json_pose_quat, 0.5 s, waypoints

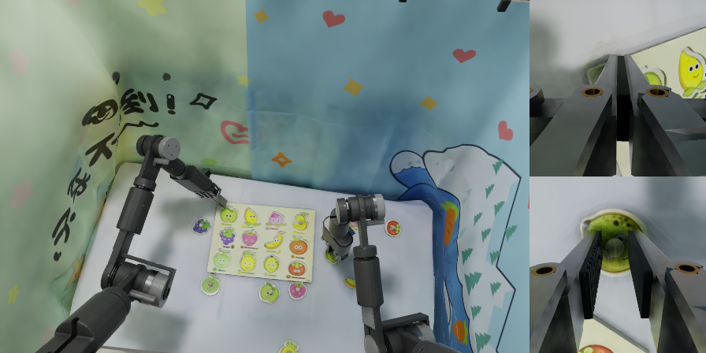R 477 -148 19, 7 -8 -99, -79 -61 -1, 18. L 615 189 24, 0 -50 -87, -26 -84 48, 0. Camera -11 32 1316, 49 2 -87, 7 -100 1
{"right": {"position": [0.477, -0.148, 0.019], "rotation": [0.021, 0.896, -0.440, 0.051], "gripper": 0.018}, "left": {"position": [0.615, 0.189, 0.024], "rotation": [0.257, 0.958, -0.125, 0.034], "gripper": 0.000}}

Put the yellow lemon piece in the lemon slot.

{"right": {"position": [0.476, -0.149, 0.046], "rotation": [0.023, 0.896, -0.441, 0.051], "gripper": 0.006}}
